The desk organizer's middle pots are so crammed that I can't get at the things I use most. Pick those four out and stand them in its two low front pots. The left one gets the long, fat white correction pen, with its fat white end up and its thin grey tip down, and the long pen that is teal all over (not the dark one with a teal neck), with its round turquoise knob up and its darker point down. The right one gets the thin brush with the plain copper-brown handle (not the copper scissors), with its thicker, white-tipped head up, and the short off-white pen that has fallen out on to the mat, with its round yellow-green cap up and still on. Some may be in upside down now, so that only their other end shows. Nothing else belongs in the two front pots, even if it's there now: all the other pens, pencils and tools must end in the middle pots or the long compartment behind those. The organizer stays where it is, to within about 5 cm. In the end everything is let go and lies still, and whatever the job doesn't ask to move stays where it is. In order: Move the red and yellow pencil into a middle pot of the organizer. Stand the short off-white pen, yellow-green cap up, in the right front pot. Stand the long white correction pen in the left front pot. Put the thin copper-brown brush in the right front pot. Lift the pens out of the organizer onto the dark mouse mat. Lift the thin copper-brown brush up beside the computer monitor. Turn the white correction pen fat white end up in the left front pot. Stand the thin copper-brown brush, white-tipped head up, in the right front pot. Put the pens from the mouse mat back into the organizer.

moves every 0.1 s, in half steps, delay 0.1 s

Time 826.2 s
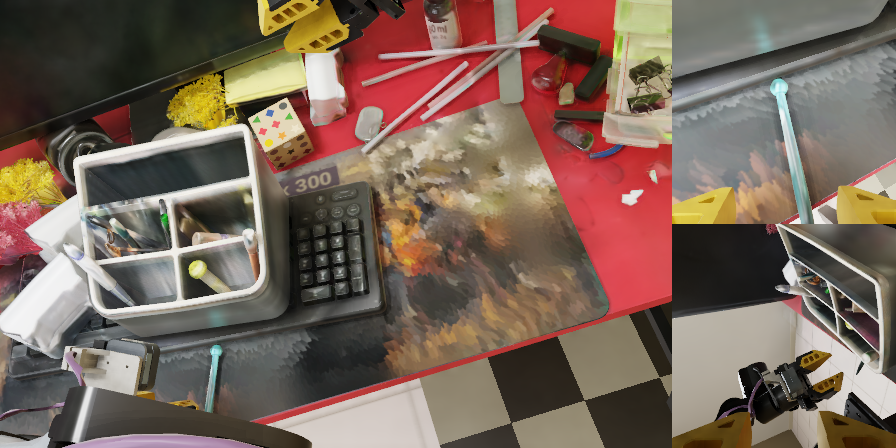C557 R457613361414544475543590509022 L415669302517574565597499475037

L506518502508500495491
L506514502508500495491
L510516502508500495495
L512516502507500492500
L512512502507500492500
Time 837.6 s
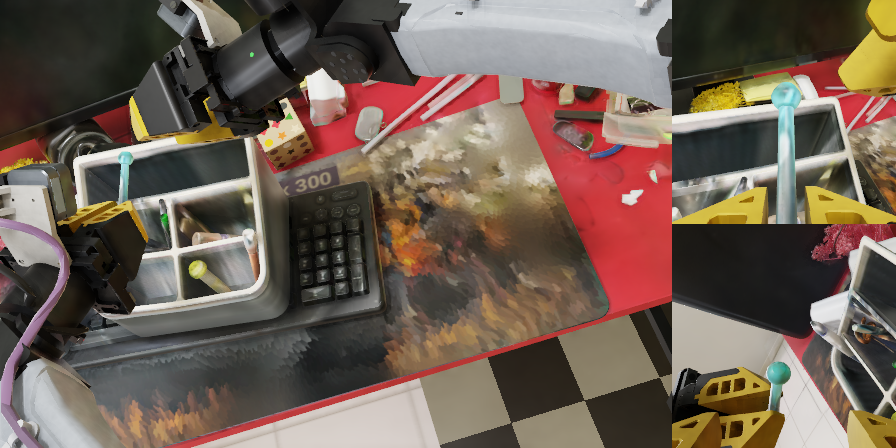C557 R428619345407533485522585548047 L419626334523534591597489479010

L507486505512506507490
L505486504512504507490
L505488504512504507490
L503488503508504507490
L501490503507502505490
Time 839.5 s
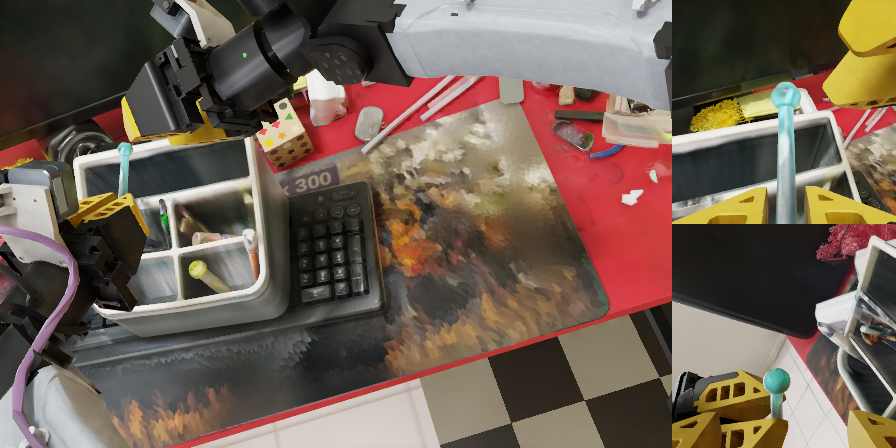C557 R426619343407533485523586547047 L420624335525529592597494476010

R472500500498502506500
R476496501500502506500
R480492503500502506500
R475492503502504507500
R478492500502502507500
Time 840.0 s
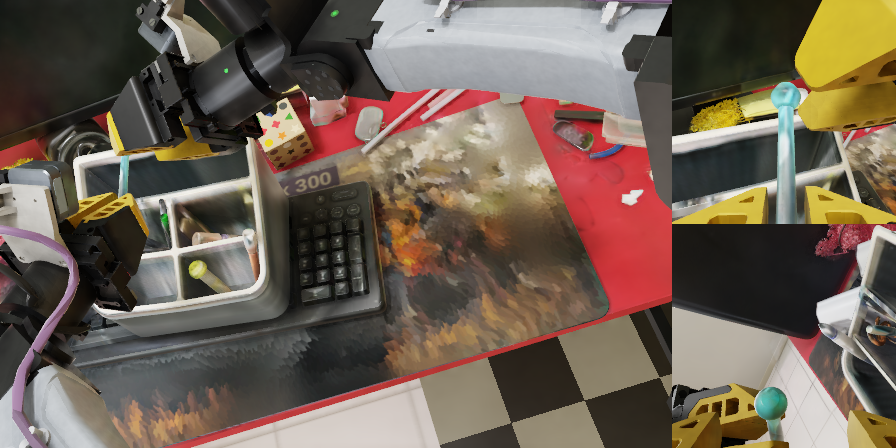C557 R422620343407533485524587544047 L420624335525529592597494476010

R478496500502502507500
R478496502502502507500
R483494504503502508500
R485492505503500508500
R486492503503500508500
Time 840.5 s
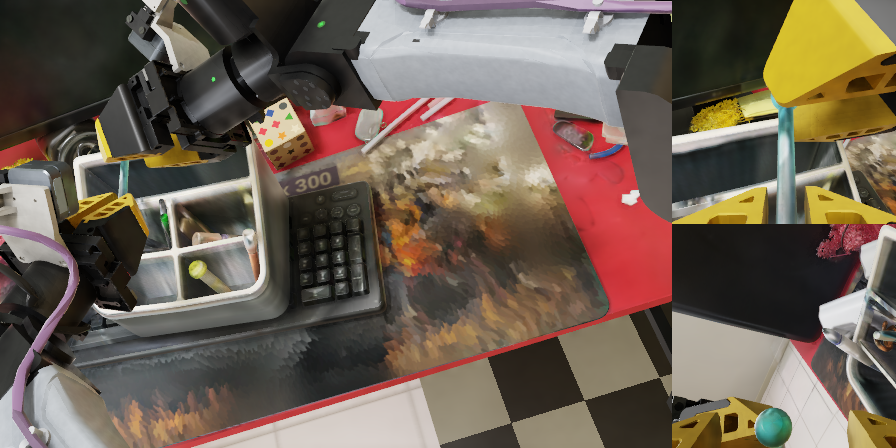C557 R420621342407533485524587543047 L420624335525529592597494476010

R488492504504500506500
R490492503504500506500
R492492503502500505500
R493494502
R495496502
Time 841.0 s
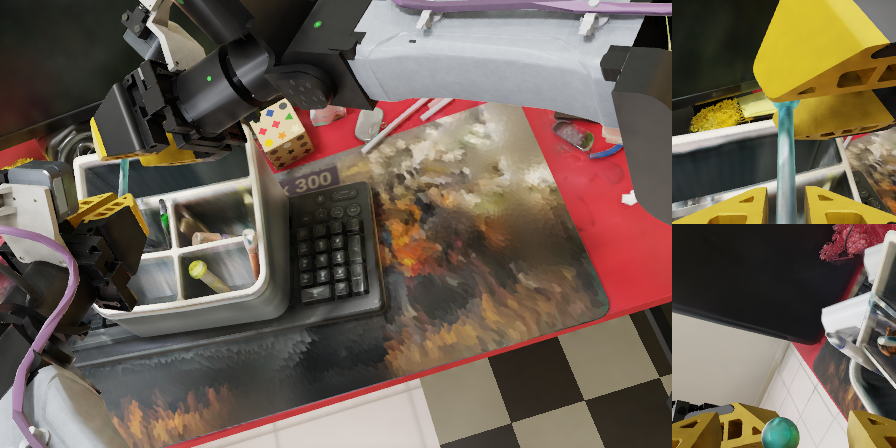C557 R419620342406532485523587544047 L420624335525529592597494476010

R495498502
R495498502503500503460
R497498501501500503460
R497500501501500503473
R500498500501500503489
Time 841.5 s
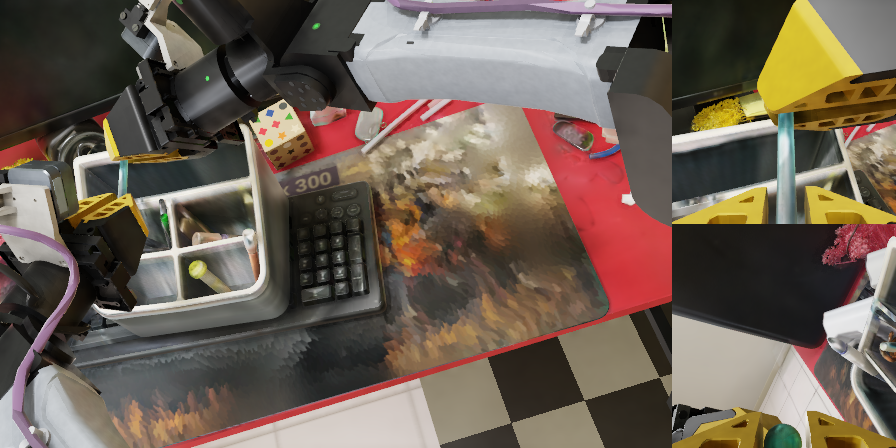C557 R418620343406531486522587544013 L419624335524529593597494477010

R500498500501500503489
R500498500501500503489
hold
hold
hold
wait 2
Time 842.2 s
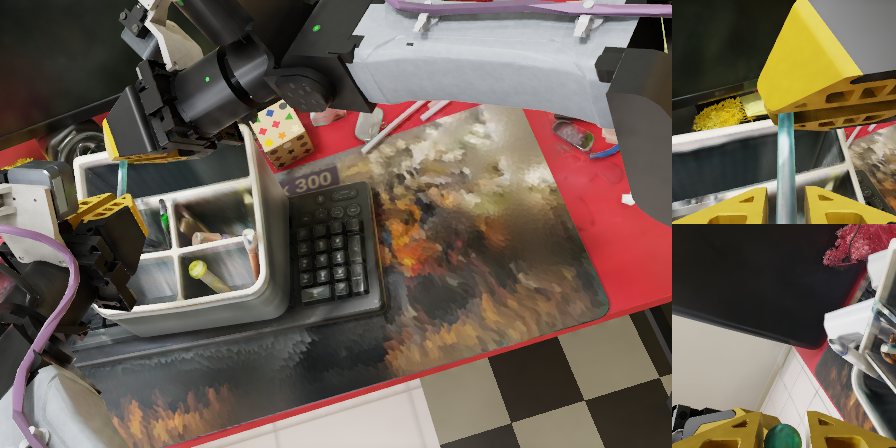C557 R418620343406530486521587544013 L419624335524530593597494477010

hold
hold
hold
L503500499500502500516
L503500499500502500516
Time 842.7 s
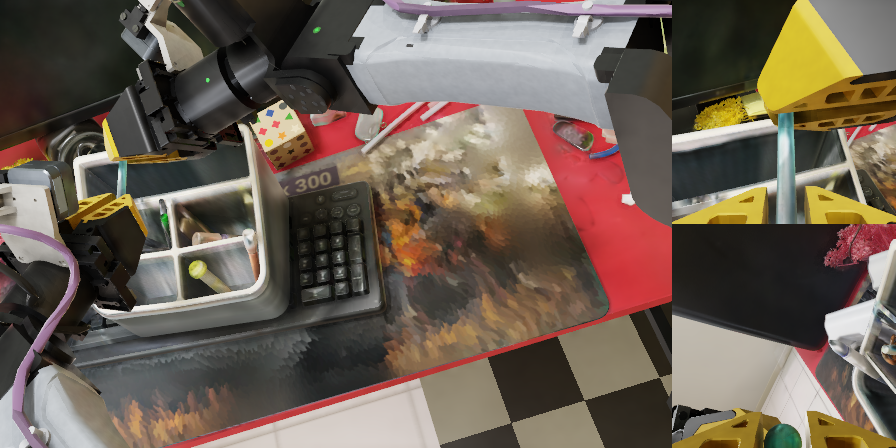C557 R418620343406530486521587544013 L419624335523530593597494477012

L503500499500502500513
R503504499
R503506497
R505504498
R503506497
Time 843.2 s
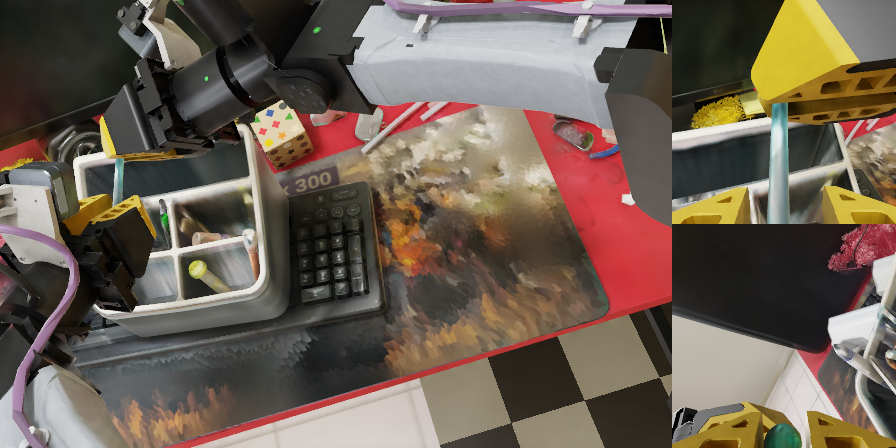C557 R417619343405529486520587545013 L420624335524530592597493477025

R503504497
R503504497 L498496495
R503504497 L495494490
R503502499 L491488473500498500500
L483480459
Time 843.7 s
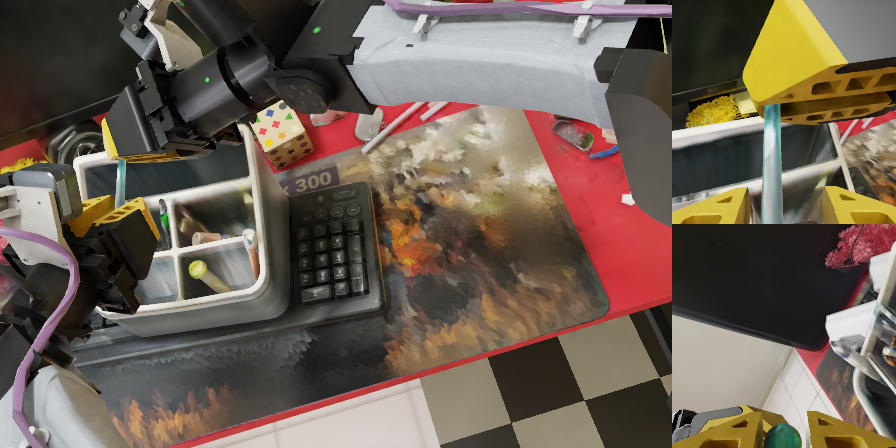C557 R418620343406530486521587544013 L420625334526530592597492475025

L475466443497490503500
L478458436493488502500
R498496499504500500490 L481458433485482499500
R496496499509500499490 L483466433481476493500
R491496496519498496490 L485472439476470489500
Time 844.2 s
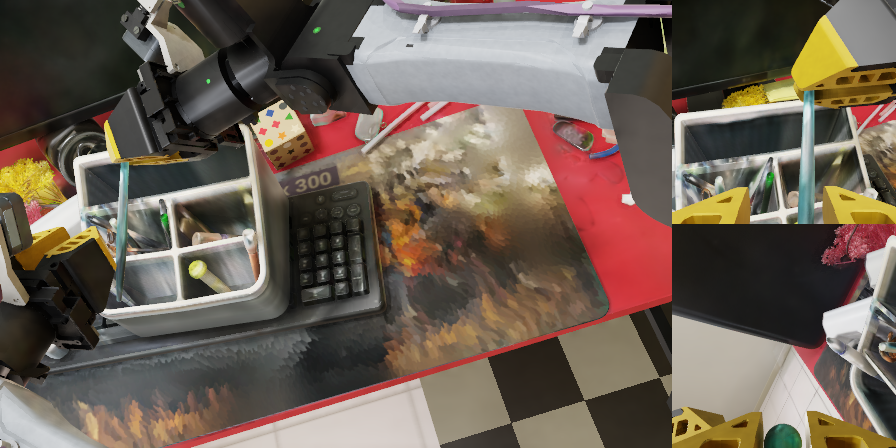C557 R418621342406531486522587545013 L413616322513534593599495488025

R484494496527498496490 L481476443473466487500
R477492498539498493490 L480482452472466489500
R470506499547498490490 L479488455471468491500
R468528500549498484490 L482496463476472491500
R467544502550500481490 L484500470479476492500
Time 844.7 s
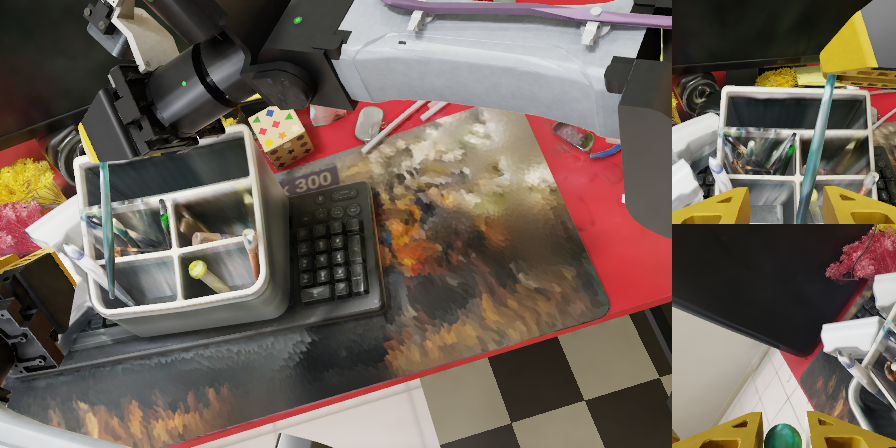C557 R415615340407534491521574564013 L410610314498544590599492506025

R468550505554500478490 L487504478483482494500
R469546508554502478490 L489504483488486493500
R479538511541502483490 L490502488491490495500
R482536513536502484490 L492500488493490497500
R482536513534502485490 L491500490494492500500
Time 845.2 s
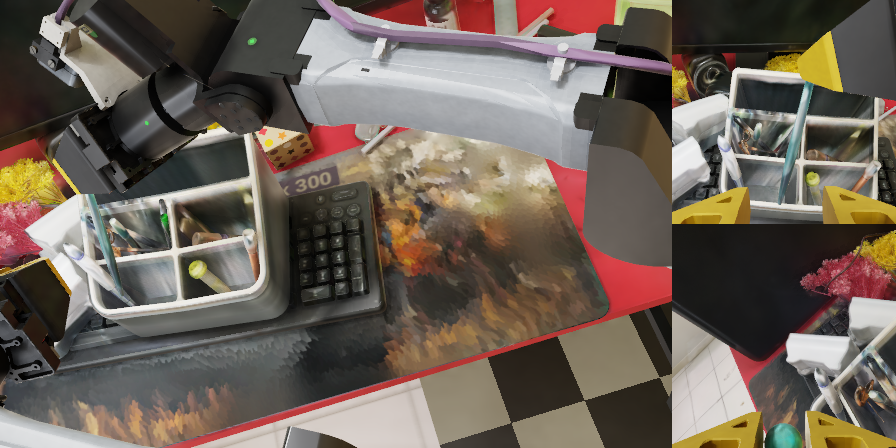C557 R410618338410544501526551582013 L410611313496547588599490510025

R478532513535502488490 L491498490494492500500
R478532507535500488490 L490500492496492499500
R477532504535500488490 L495500496496494499500
R480530507530500490490 L497502497
R483530511523502490490
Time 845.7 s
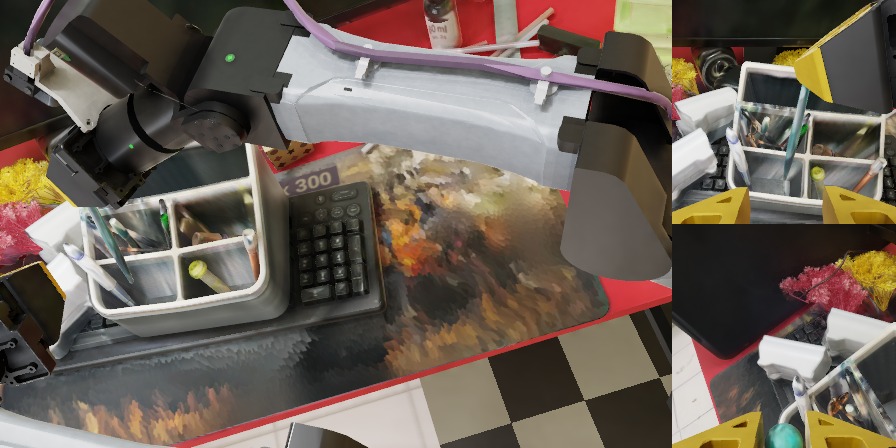C557 R407619337412547509526532591013 L409611312492550586599490514025

R487528512514502491490
R488526515508504495490
R491526512504502495490
R492528510
R491528507
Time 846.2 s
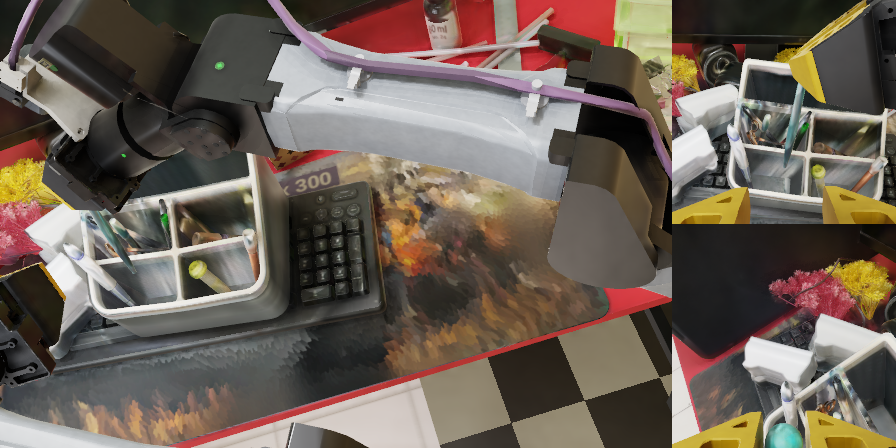C557 R407619338413548512527526593013 L409611312492550586598490514025

R491526507
R491524507
R493516506
R499502504
R501490503
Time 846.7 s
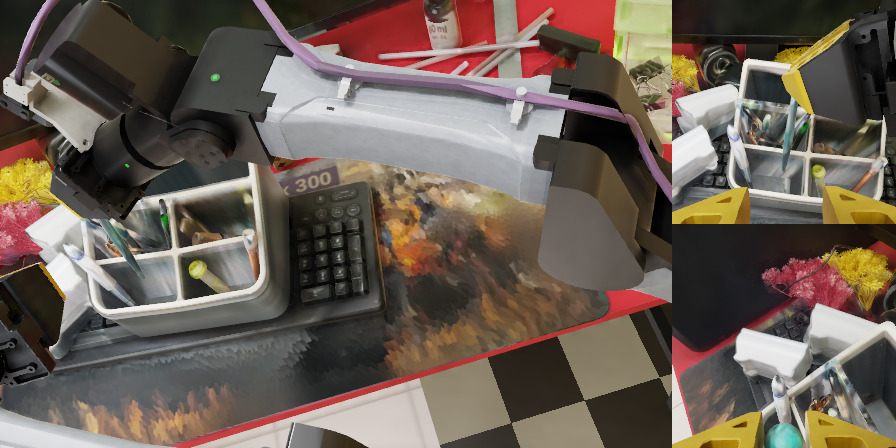C557 R406624339415551512528525593013 L409611312492550586598490514025

R501488503
R501488503
R501488503
R501488503
R500488500
R500490500
R500492500
R502496501
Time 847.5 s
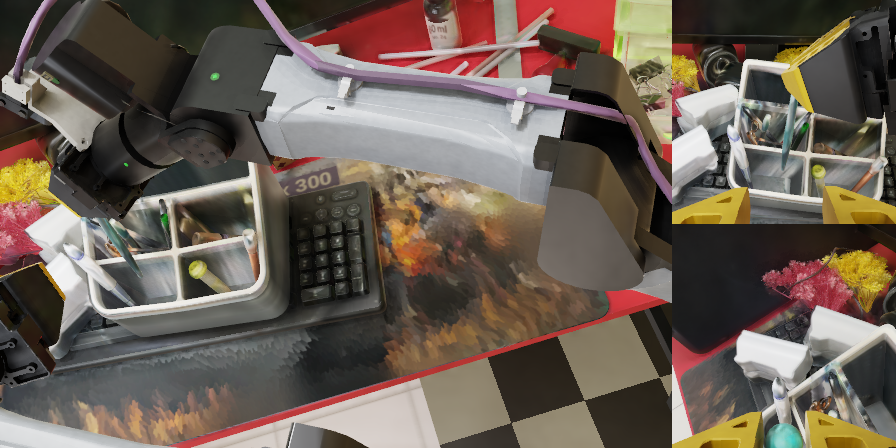C557 R406624339414550512528525593013 L409611312492550586598490514025

R500496500
R500496500
R500496500
hold
R500496500
R500496500
hold
R502498501
R503500503
R504506506
R504512506
R506510502
R508500501
R507490503
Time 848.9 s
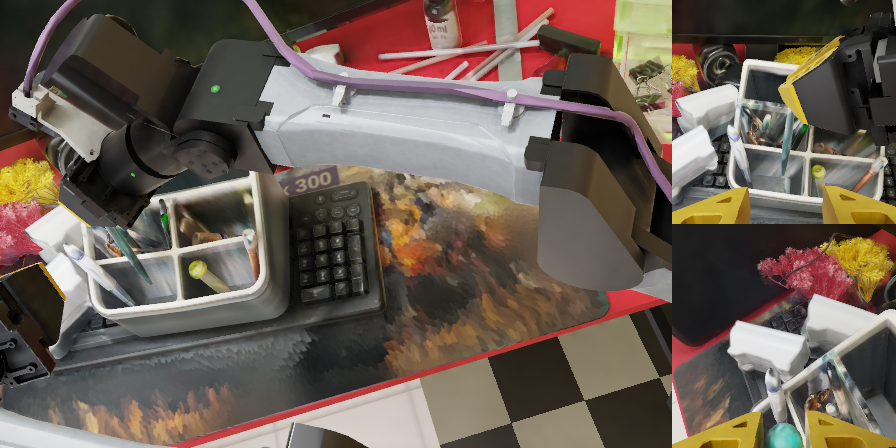C557 R405629339415552512528525593013 L409611312492550586598490514025

R509486504502500505490
R507480503502500507490
R507478503503500508490
R510478502502500507490
R510482502502500507490
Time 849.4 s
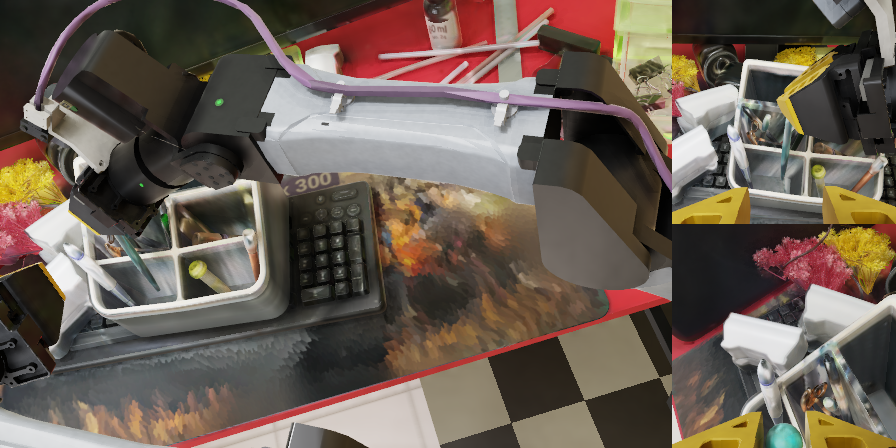C557 R406633339416553512528525593013 L409611312492550586598490514025

R509484504502500507490
R507484503502500507490
R507482503502500507490
R508484501502500507490
R510482502502500507490
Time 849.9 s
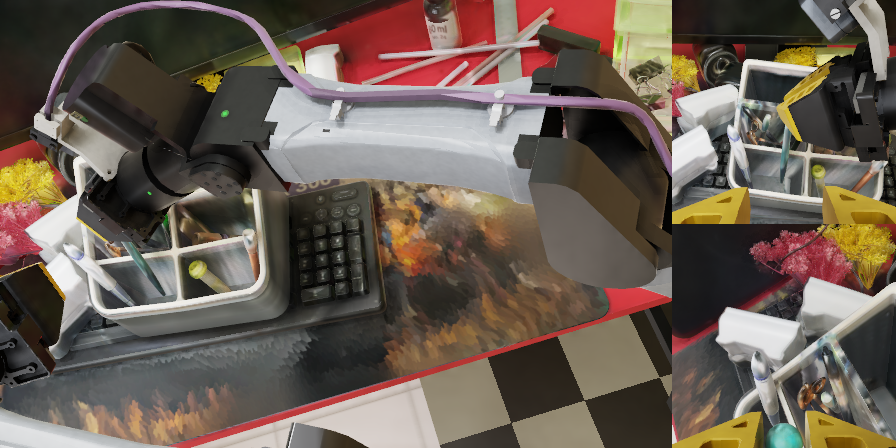C557 R406636339416553512528525593013 L409611312492550586598490514025

R510482502502500507490
R509482499502500507490
R509482499502500507490
R510482497502500507490
R510484497502500507490
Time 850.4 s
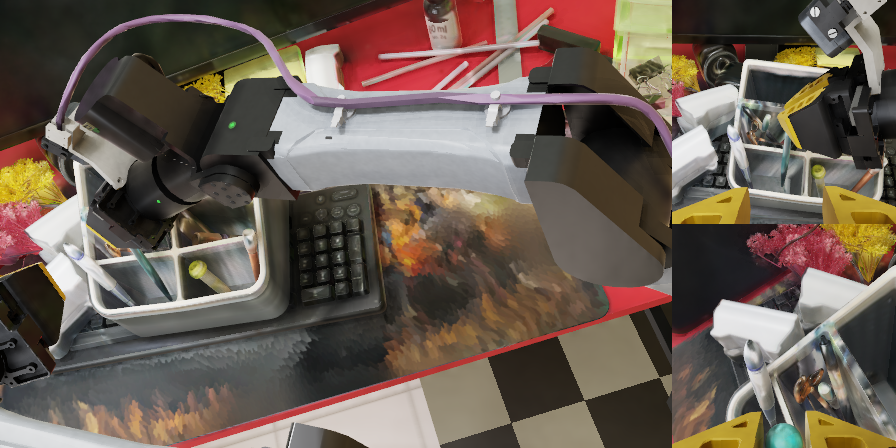C557 R406639339416553512528525593013 L409611312492550586598490514025

R510482497502500507490
R510482495502500507490
R510482495502500507490
R511482494502500507490
R509482493502500507490
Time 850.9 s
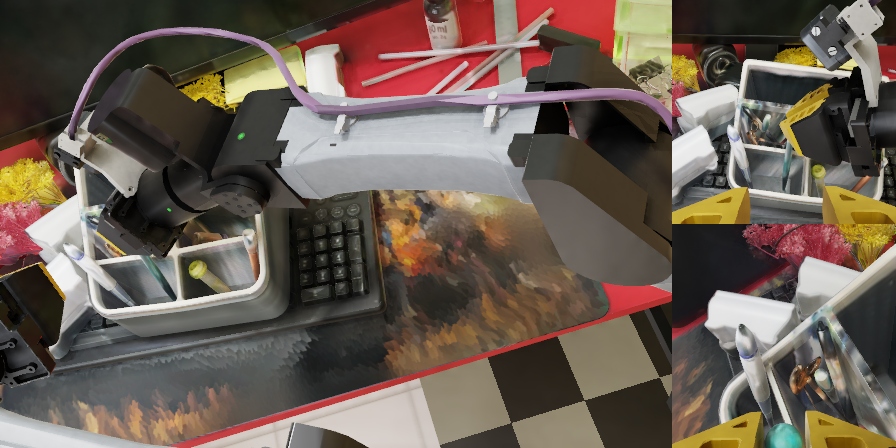C557 R407642338416553512528525593013 L409611312492550586598490514025

R509484493502500507490
R508482495502502507490
R508484495502502507490
R508484495502502507490
R510484497502502507490
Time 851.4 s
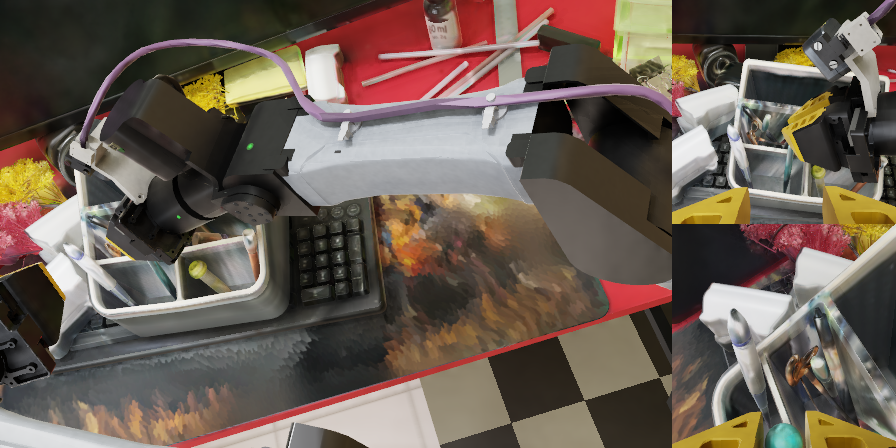C557 R408645338415552512528525593013 L409611312492550586598490514025

R510490495
R508496495
R508496495
R500500500500500500490
R500500500
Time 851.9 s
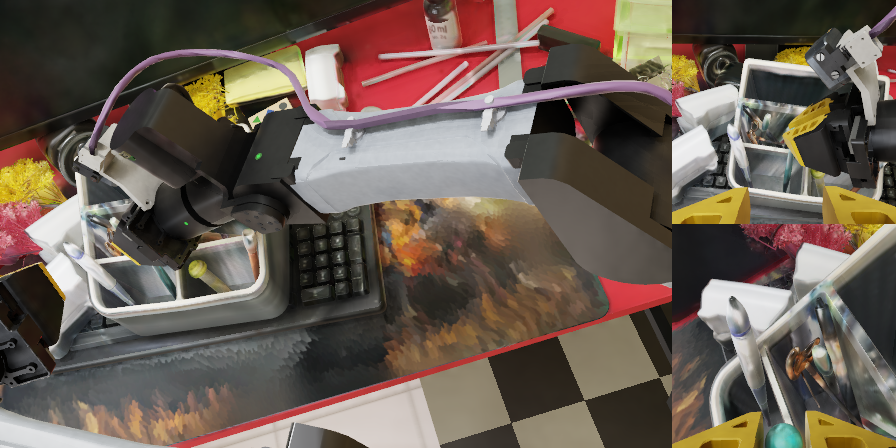C557 R408647338415551512528525593013 L409611312492550586598490514025

hold
hold
R500498500500500500524
R500498500500500500524
R500498500500500500519
hold
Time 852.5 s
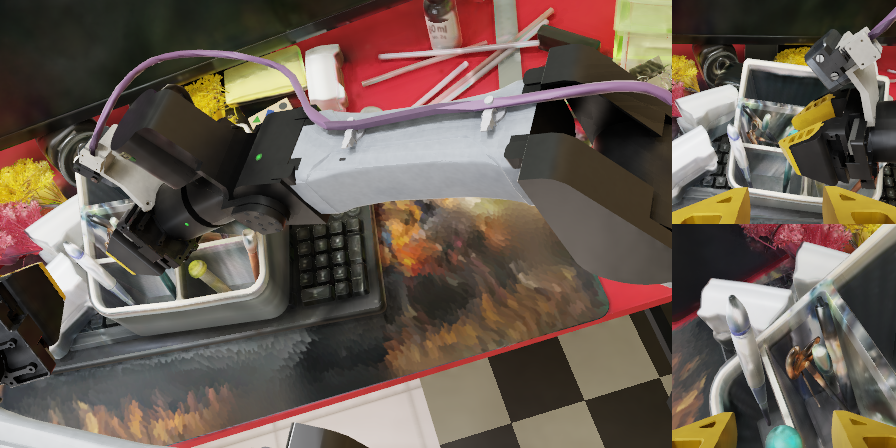C557 R408647338415551512528525593035 L409611312492550586598490514025

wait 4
R500492500
R501488503
R509476504
R516468502
R536450497
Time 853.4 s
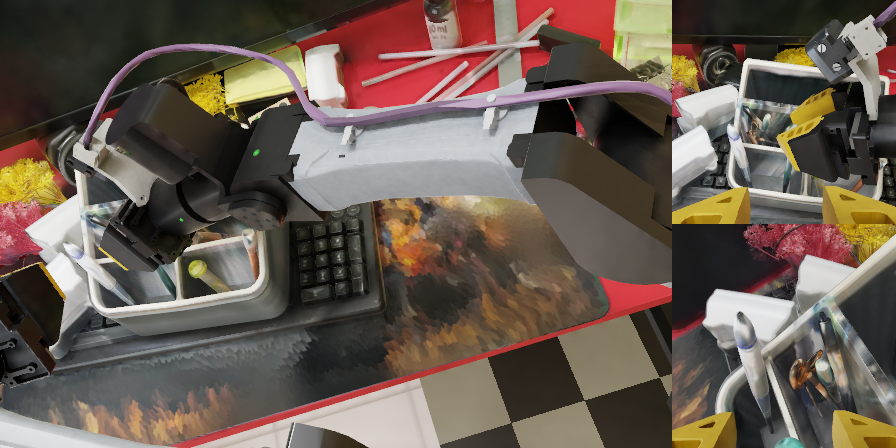C557 R408644338414550512528525593035 L409611312492550586598490514025

R552424494
R572398491
R590392489
R594422489
R589458487497498492500
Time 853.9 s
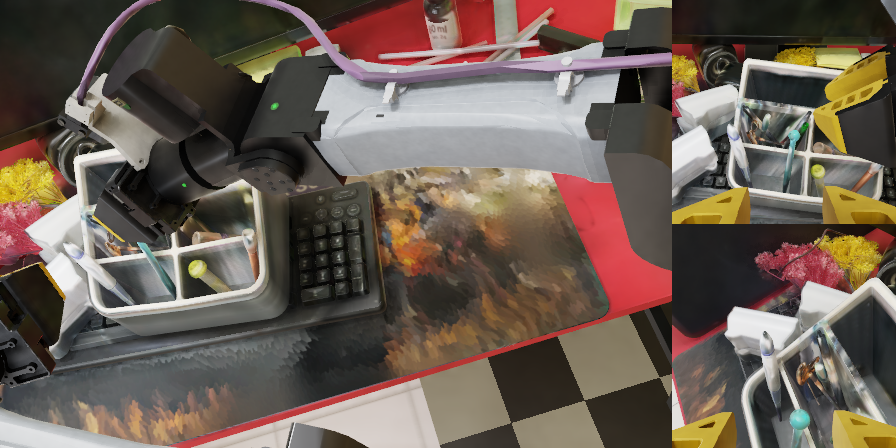C557 R418624338412546514528524593035 L409611312492550586598490514025

R570494486494496489500
R555516485494496487500
R537524486494496487500
R526524488494496489500
R521518491495496492500
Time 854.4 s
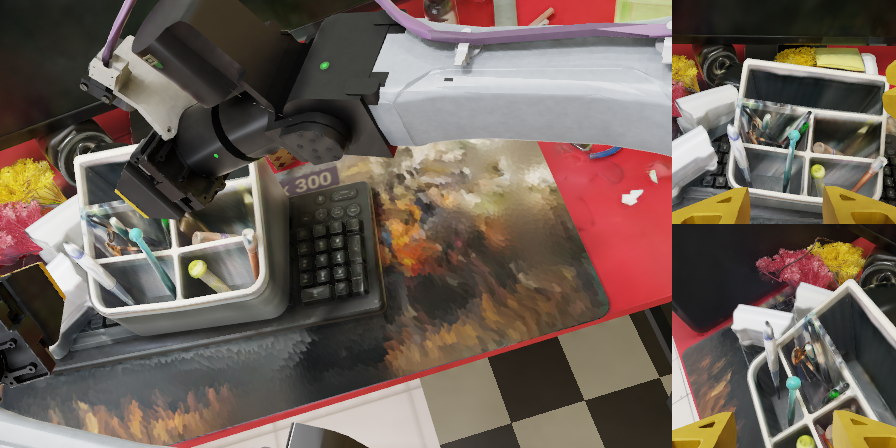C557 R425621337413548515529523593035 L409611312492550586598490514025

R519514490496496494500
R518512492496496494500
R518512492496496494500
R514510492495496496500
R511506494
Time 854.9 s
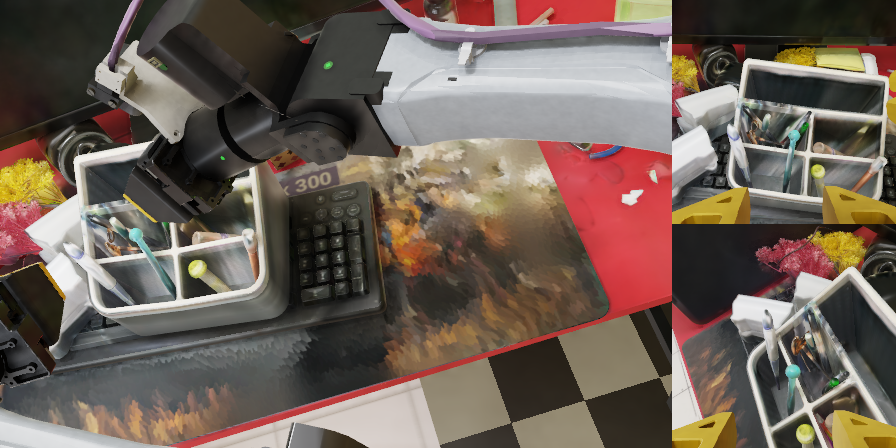C557 R427622336414550513528524593035 L409611312492550586598490514025

R506502496
hold
hold
hold
hold
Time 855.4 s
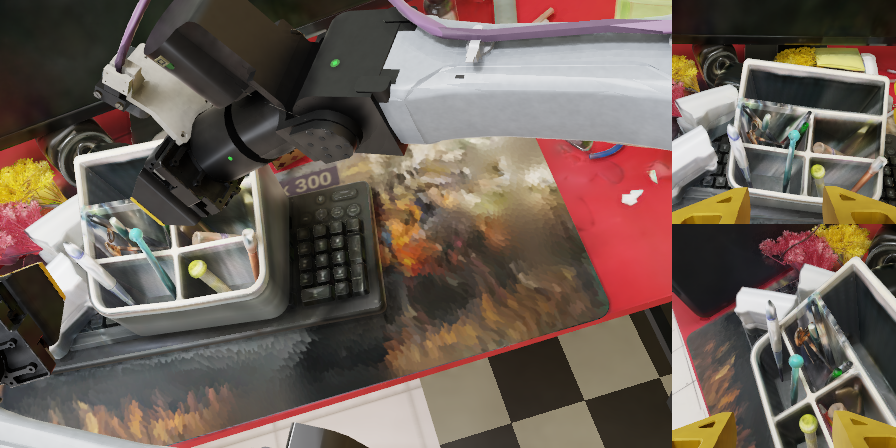C557 R428623335415551512527525593035 L409611312492550586598490514025

hold
hold
hold
hold
hold
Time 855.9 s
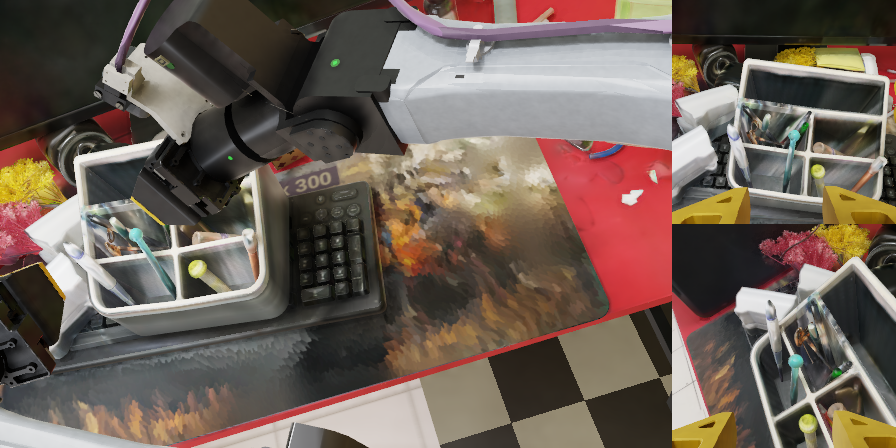C557 R428623335415551512527525593035 L409611312492550586598490514025

hold
hold
hold
hold
hold
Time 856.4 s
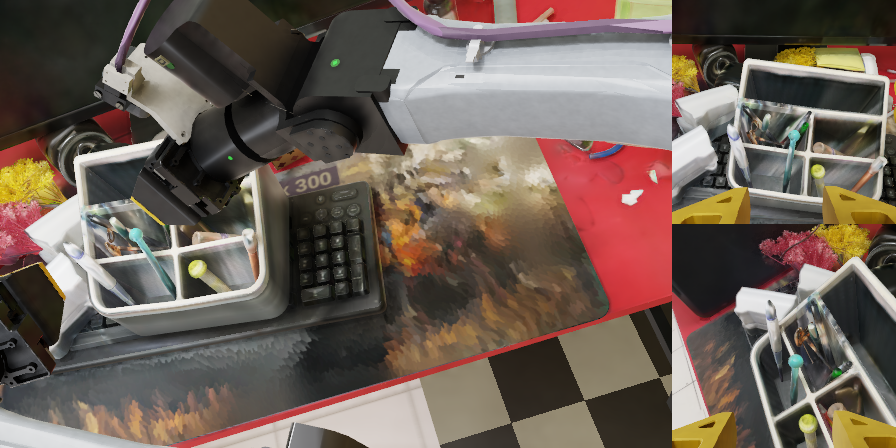C557 R428623336415551512527525593035 L409611312492550586598490514025

done
